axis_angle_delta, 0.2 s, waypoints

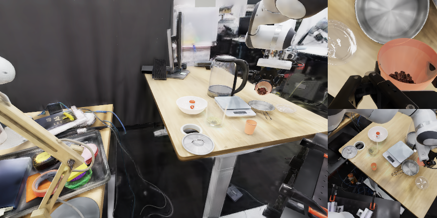R 457 -408 78, 2 2 -100, 97 25 2, 70. Camera 216 540 411, 65 -59 -48, -67 -74 -1

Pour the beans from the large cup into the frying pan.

position: -2.1 1.9 -0.8; rotation: -0.98 -0.18 0.07 15.1; gripper: 3.1
